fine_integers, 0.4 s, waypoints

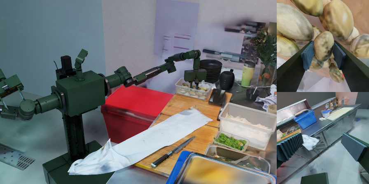R 262 -470 326, 92 -1 -38, -13 -95 -28, 86. L 445 730 76, 0 0 -100, -49 -87 0, 37. Base. Head 48 29. Camera 1639 -791 1067, -68 56 -47, 64 77 0
26196,-47025,32588,-24506,4033,-16431,8569,44467,73033,7591,-30376,7940,49,3726,0,0,0,8370,5010

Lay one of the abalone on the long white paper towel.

26206,-47012,32585,-24502,4019,-16451,8568,44321,73203,13427,-30434,7777,155,3113,-13,-6,5,8347,4991
